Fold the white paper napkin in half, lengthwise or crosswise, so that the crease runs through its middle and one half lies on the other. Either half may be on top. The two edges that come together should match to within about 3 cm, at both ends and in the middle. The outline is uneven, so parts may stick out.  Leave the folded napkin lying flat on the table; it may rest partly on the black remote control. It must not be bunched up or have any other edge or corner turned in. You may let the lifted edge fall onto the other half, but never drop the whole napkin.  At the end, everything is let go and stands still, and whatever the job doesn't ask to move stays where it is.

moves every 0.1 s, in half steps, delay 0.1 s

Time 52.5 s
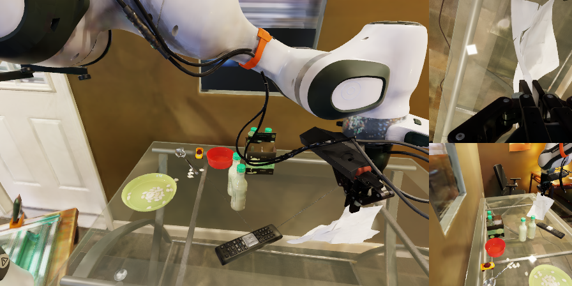C529 R575590337512599496478506597008e449501327

R491490484506500507492
R490488480505500505492
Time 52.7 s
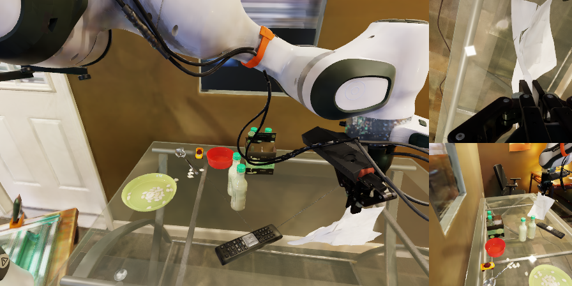C529 R575590337511599497479505598008e449501327

R492488479505498505492
R492490479505498505492
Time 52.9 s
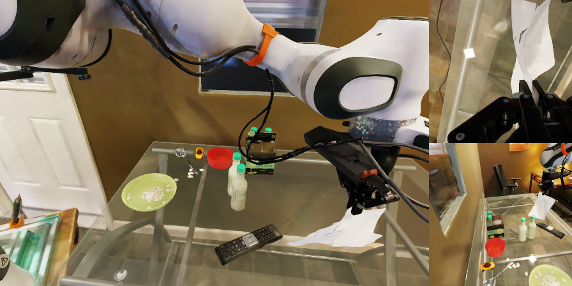C529 R575589335509600498480503598008e450501326

R492490481505498505492
R492490483
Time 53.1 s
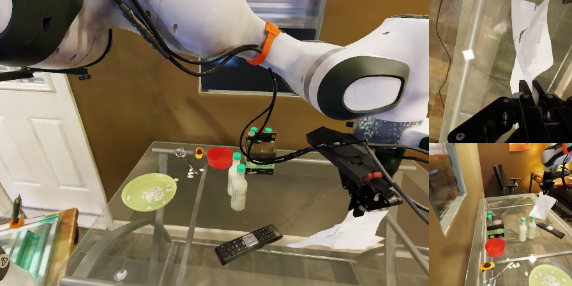C529 R574588333508600500481502598008e450501325

R494492489
R493494495
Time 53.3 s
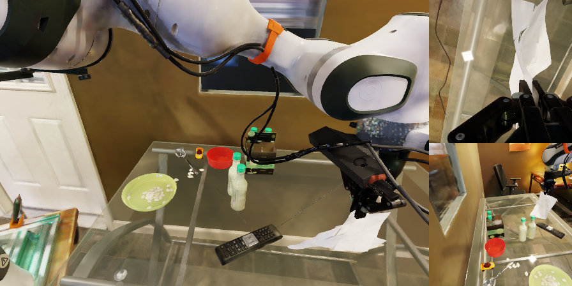C529 R574588332508600500482501598008e450501324

R492494500
R492494502
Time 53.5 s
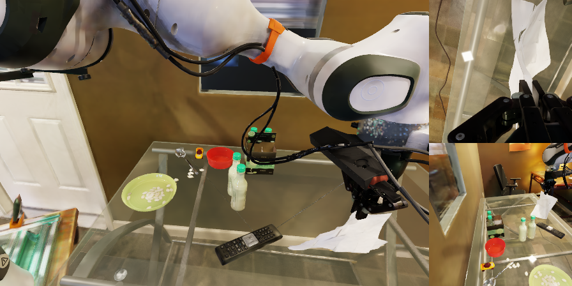C529 R574588332507600501482501598008e450501324

R494494499
R494494499
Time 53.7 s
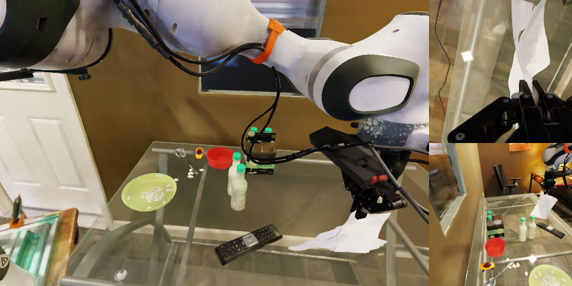C529 R574588332507600501482501598008e450501324

R493494497
R493496497
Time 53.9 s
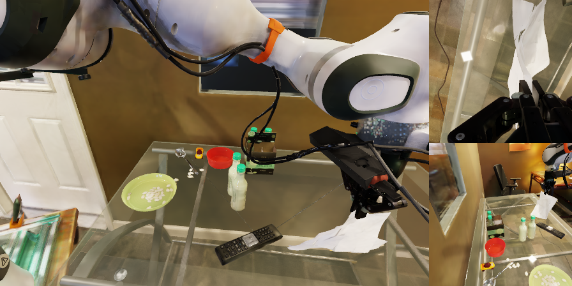C529 R574588332507600501481501598008e450501324

R495496497
R496498499
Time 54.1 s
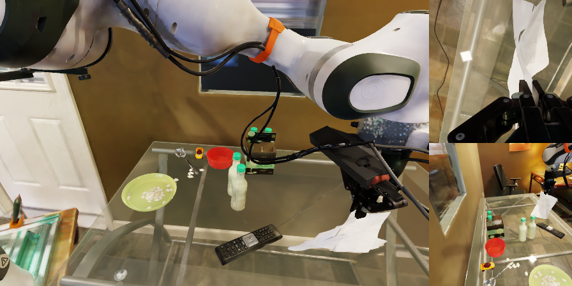C529 R574588332507600501480501598008e450501324

R496498499
R496500499
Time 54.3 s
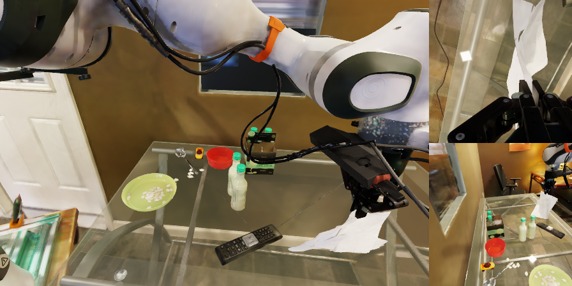C529 R574587332507600501479501598008e450501323

R496502499
R496502499
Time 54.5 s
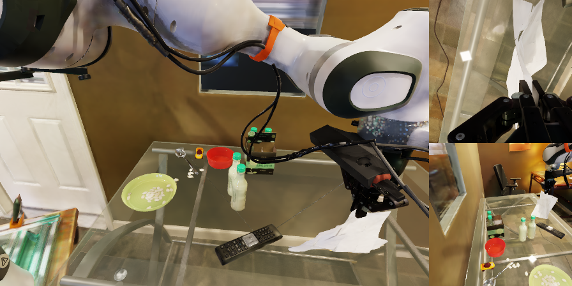C529 R574587332507600501479500598008e450501323

R496502499
hold
hold
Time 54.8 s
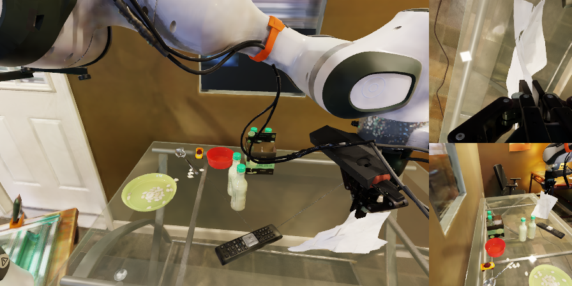C529 R574587332507600501480500598008e450501323

hold
hold
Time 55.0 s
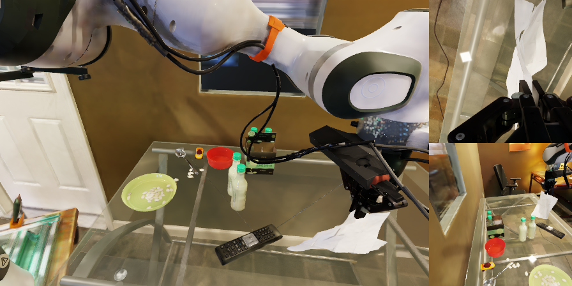C529 R573587331507600501480500598008e450500323

hold
hold
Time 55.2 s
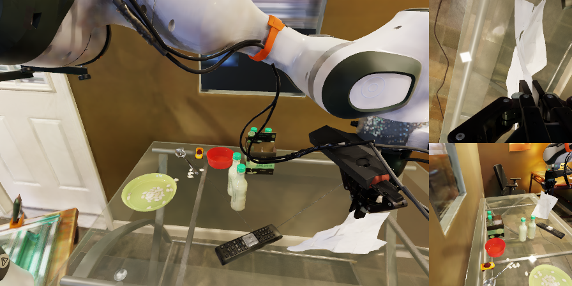C529 R573587331506600501480500598008e450500323

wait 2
R503524495500502498492
R504548489500504498492
R501566496497506496492
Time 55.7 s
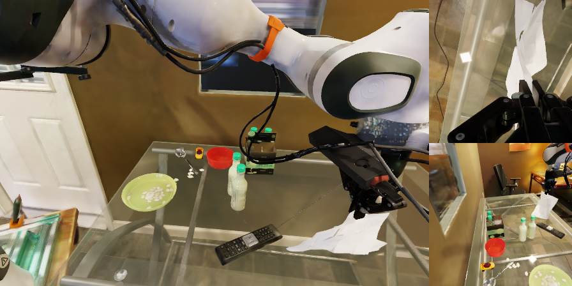C529 R573588331506600501480500598008e450500323

R501576504495506495492
R497574527491504494492
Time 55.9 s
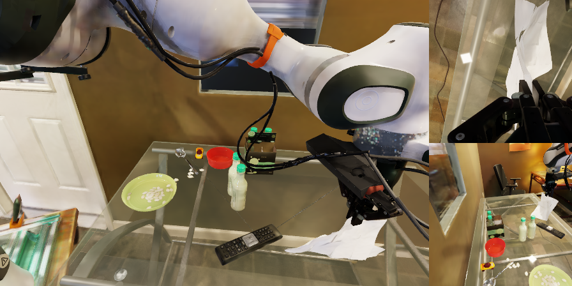C529 R572591330506600501481500598008e450500323

R495570544486504493492
R490560559482502493492
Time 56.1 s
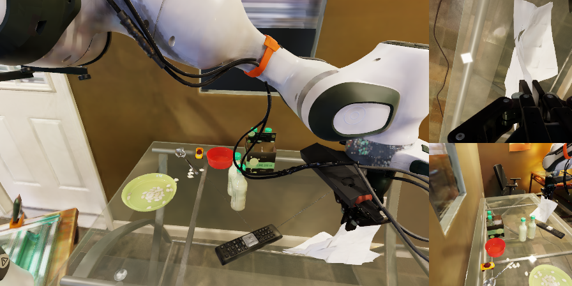C529 R571597332507600500481501598008e450501325

R488554562478500492492
R488548560476498491492
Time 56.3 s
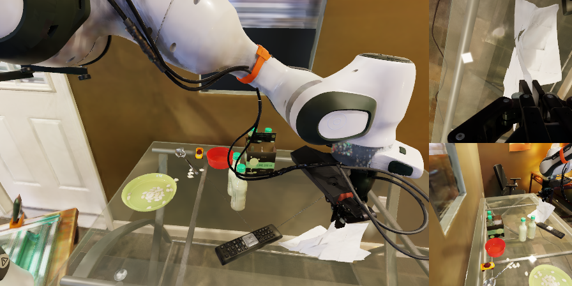C529 R569602338508600498480504598008e449501328

R487544558473496489492
R489546555473494489492
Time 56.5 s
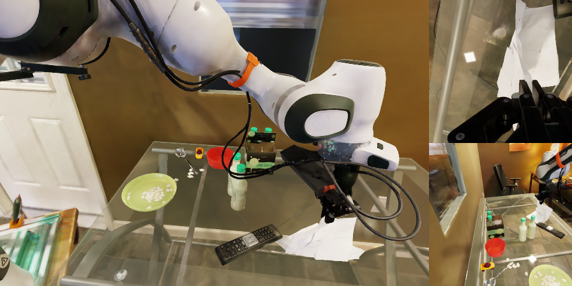C529 R567605344509599494479508597008e448501332

R491548555473492489492
R496552550474490491492
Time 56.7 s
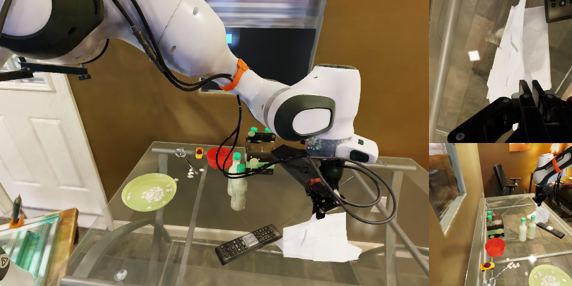C529 R565608349511599489476513596008e447501335

R501556545474490491492
R510560539476490491492
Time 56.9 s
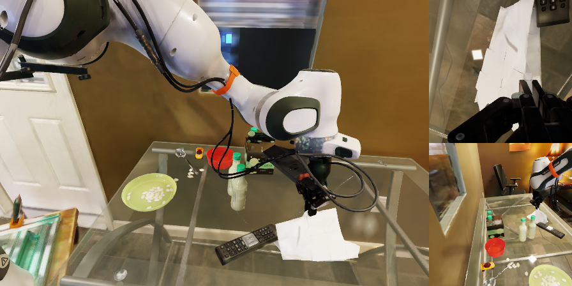C529 R563610353512598486474517595008e446502338

R517562535476490491492
R531560530478490490492
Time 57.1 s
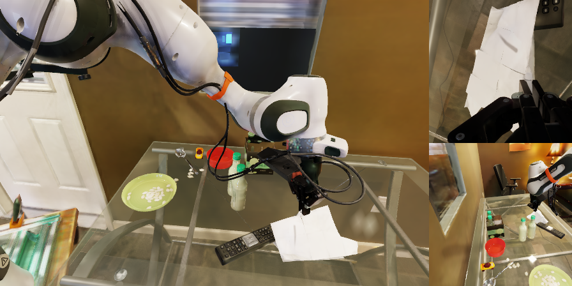C529 R561615358513597481470522593008e445505342

R543558530478490490492
R557554527480490490492
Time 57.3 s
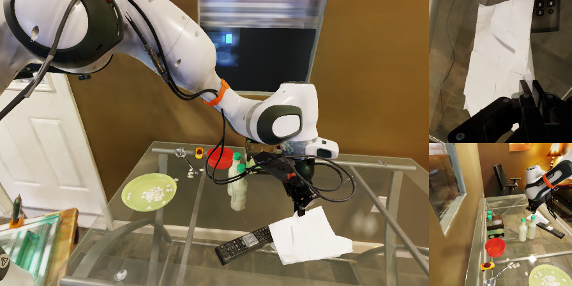C529 R560619360513597478468525591008e446506344

R564550522482490491492
R560538514484494491492
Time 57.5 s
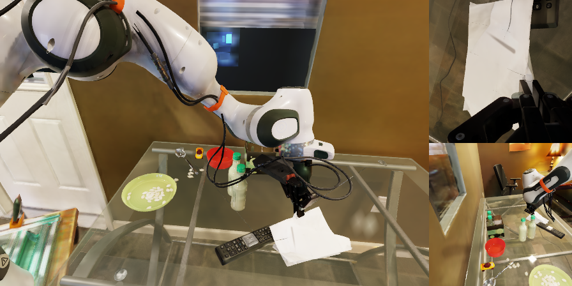C529 R561622363515596476465528590008e447510346

R557532509484496493492
R552526506487496495492
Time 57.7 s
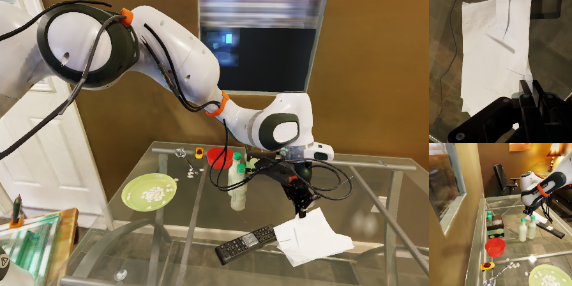C529 R564626364517595474463531588008e448515348

R547524502487498497492
R543520501489498496492
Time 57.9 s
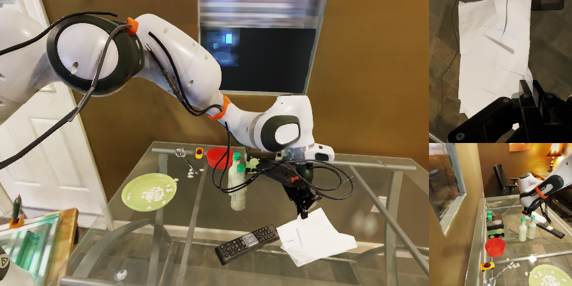C529 R566627365518595473463532587008e449518348

R540522498489498496492
R536522495489500496492
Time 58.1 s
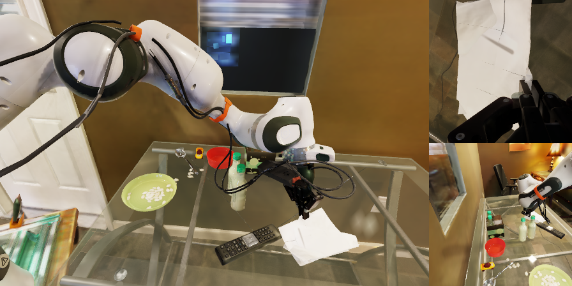C529 R567628366518594472462533587008e450520349

R534524495489500498492
R532524496489500498492
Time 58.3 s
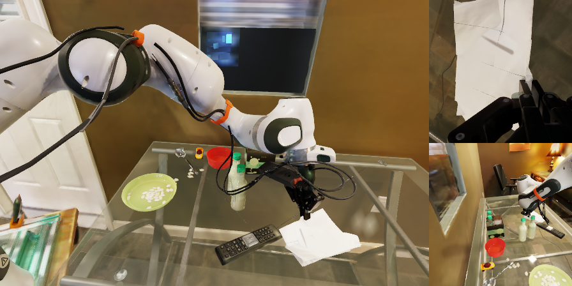C529 R569630366518594471462534586008e451522349

R529520494491500498492
R527516494491500498492
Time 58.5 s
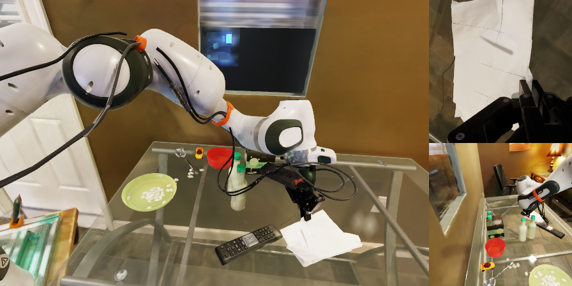C529 R570631366518594471462534586008e452524349

R523512493493500497492
R521508494493500497492
